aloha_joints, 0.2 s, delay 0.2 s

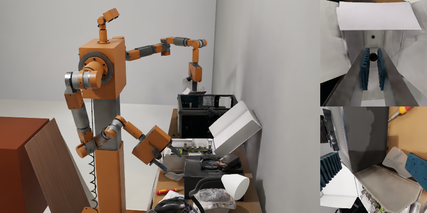R joints 94 -106 -47 -135 20 90 49, 381 -399 103, 77 -1 -64, -64 1 -77, 88. L joints -4 41 1 -88 88 -93 -56, 469 424 185, 0 1 -100, -28 96 1, 10. Camera 473 -1775 862, -10 93 -34, 99 10 0
[-0.077, 0.724, 0.012, -1.541, 1.528, -1.618, -0.985, 0.12, 1.636, -1.856, -0.825, -2.358, 0.354, 1.564, 0.857, 1.00]

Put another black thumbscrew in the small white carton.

[-0.054, 0.724, 0.019, -1.546, 1.542, -1.595, -0.991, 0.27, 1.636, -1.856, -0.825, -2.358, 0.354, 1.564, 0.857, 1.00]
